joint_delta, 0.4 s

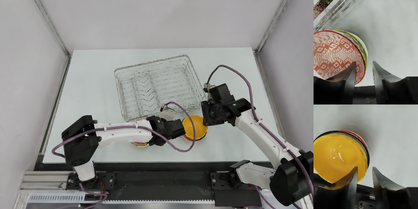R joints 23 67 51 -47 -1 13, 226 -197 123, 42 20 -89, 21 -97 -12, 26. L joints -69 101 69 -51 -33 -44, 181 40 76, 56 9 -82, -29 -91 -30, 28. Camera -176 -5 945, 51 3 -86, 1 -100 -3

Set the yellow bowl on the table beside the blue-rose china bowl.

R496511470538493493501
